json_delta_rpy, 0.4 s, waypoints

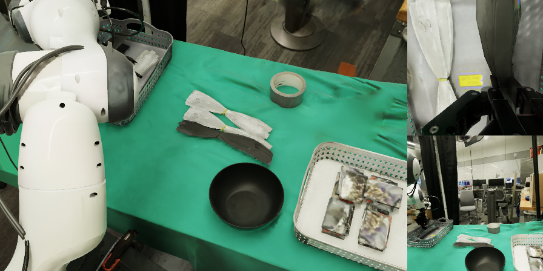R 528 521 56, 4 -6 -100, -17 98 -6, 12. Camera 10 -227 961, 45 32 -83, 58 -82 0

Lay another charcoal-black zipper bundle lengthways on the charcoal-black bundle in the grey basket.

{"arm": {"position": {"x": 10.4, "y": 23.1, "z": -48.5}, "rotation": {"roll": 0.4, "pitch": 0.9, "yaw": 2.2}, "grip": 0.03}}
